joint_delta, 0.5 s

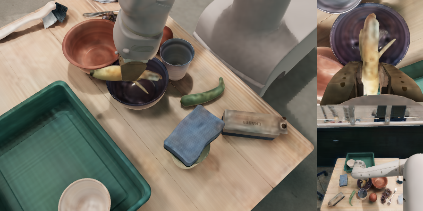R joints -3 49 63 95 -63 71 -69, 558 11 89, 23 -12 -97, 51 86 1, 29. Camera 731 315 597, -30 -34 -89, -74 67 0

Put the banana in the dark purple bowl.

R502511495501490495506479
